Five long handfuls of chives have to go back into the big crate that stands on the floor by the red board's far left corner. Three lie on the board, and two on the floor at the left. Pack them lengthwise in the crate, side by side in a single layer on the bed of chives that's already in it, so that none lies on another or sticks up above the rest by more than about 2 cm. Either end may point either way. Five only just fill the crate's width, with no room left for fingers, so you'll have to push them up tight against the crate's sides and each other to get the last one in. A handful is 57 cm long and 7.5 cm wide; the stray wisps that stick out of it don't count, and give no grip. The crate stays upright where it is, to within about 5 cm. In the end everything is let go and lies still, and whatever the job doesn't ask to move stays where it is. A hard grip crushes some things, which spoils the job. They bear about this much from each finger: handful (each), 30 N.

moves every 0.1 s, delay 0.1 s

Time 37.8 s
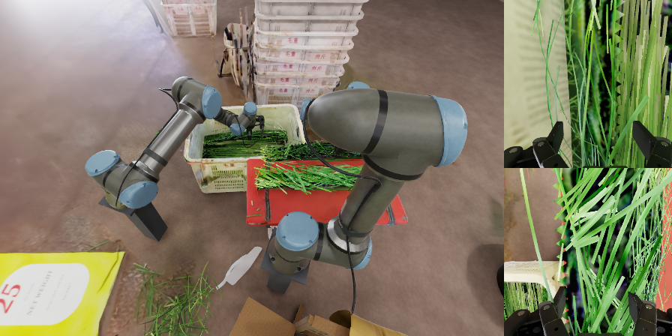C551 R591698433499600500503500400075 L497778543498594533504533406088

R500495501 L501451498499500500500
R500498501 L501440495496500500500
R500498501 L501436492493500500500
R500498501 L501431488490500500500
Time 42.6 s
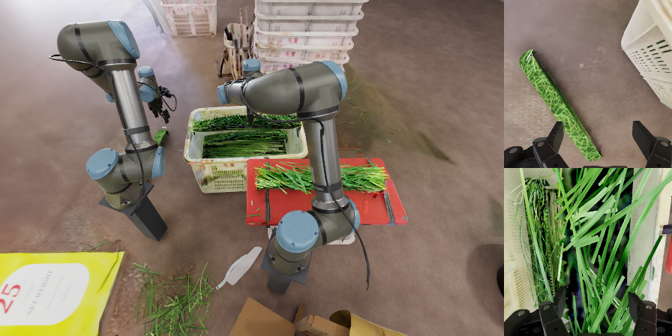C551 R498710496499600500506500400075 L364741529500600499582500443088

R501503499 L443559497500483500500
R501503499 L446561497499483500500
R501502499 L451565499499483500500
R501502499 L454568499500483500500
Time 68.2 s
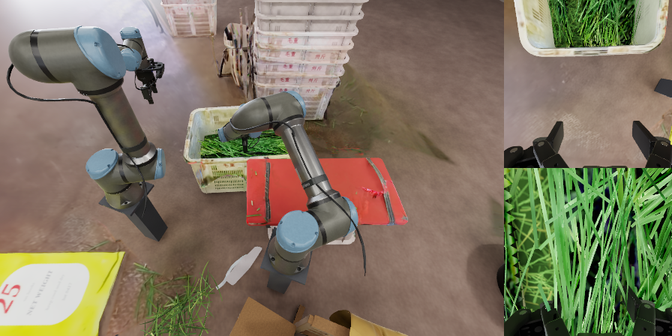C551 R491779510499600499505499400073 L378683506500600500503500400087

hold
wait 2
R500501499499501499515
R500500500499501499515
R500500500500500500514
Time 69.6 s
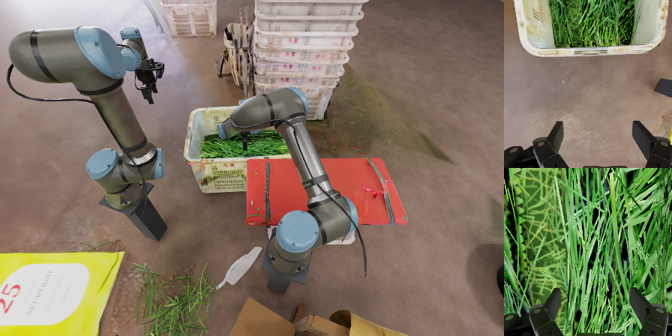C551 R491770510499600499505499400087 L378683506500600500503500400087

R500445501
R501434502
R501429502
R501424502
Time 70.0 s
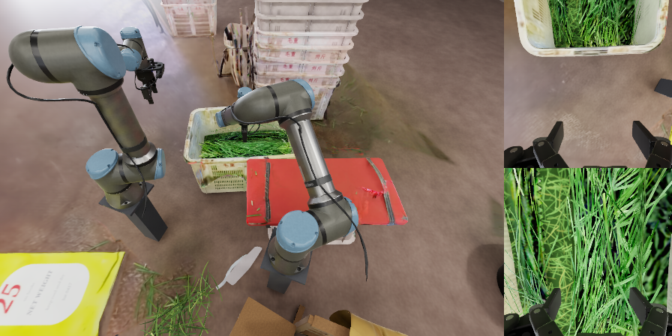C551 R491751510499600499505499400087 L378683506500600500503500400087

R500423501
R500423502
R500425502
R501436503
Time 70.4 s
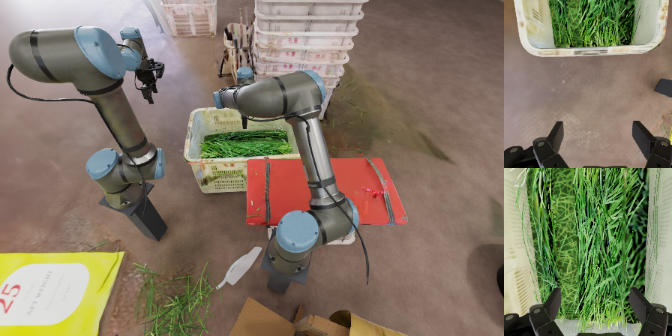C551 R491724510499600499505499400087 L378683506500600500503500400087

R501446502
R501464502
R500474501
R500488501
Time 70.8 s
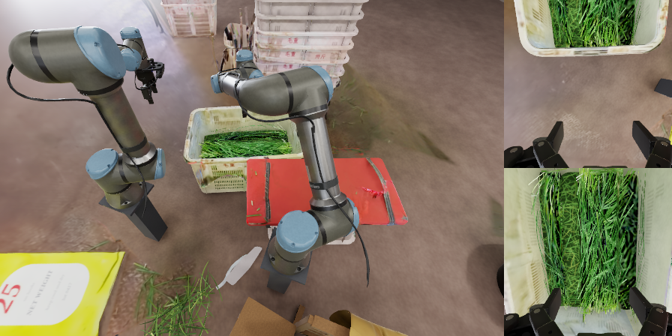C551 R491707510499600499505499400087 L378683506500600500503500400087

R500493501
R500497501
R500497501
R500497501
R500497501
R500498501
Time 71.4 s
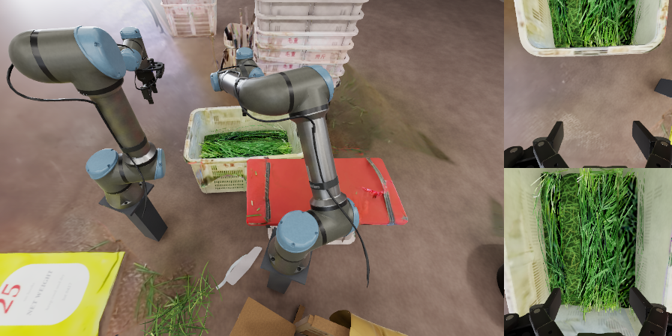C551 R491705511499600499505499400087 L378683506500600500503500400087

hold
hold
hold
hold
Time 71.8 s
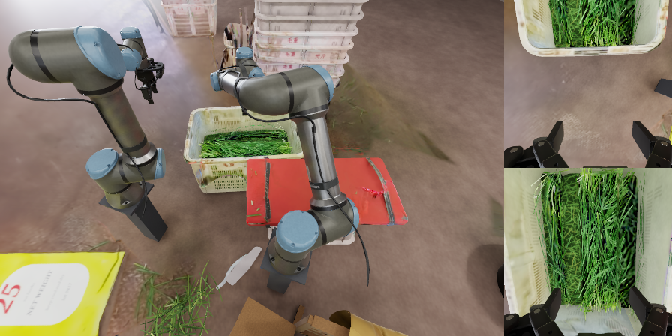C551 R491705511499600499505499400087 L378683506500600500503500400087

hold
hold
hold
hold
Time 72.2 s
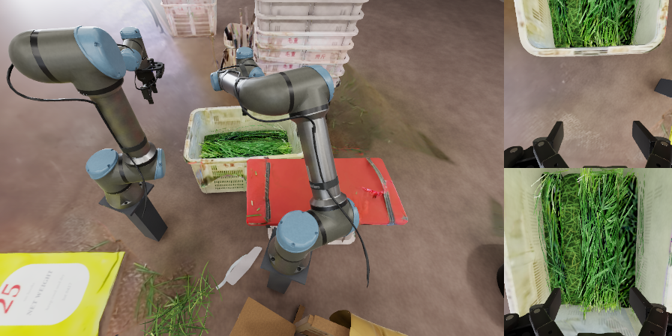C551 R491705511499600499505499400087 L378683506500600500503500400087

hold
hold
hold
hold
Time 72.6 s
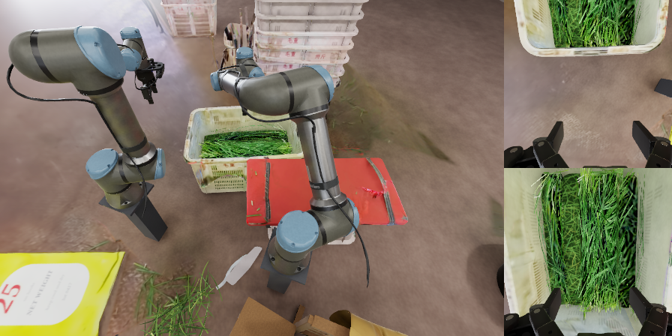C551 R491705511499600499505499400087 L378683506500600500503500400087

done
